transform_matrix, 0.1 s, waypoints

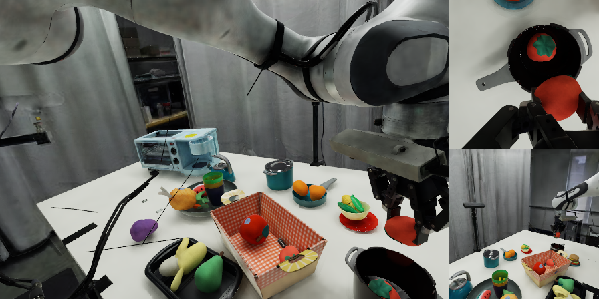R 586 -446 177, 0 1 -100, 54 84 0, 41. Camera 186 -465 464, 66 68 -31, 67 -72 -16
matrix: -0.841 0.541 -0.004 0.586 0.541 0.841 0.005 -0.446 0.006 0.002 -1.000 0.177; gripper: 0.041

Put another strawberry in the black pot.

matrix: -0.842 0.539 -0.002 0.586 0.539 0.842 -0.006 -0.446 -0.002 -0.006 -1.000 0.126; gripper: 0.002
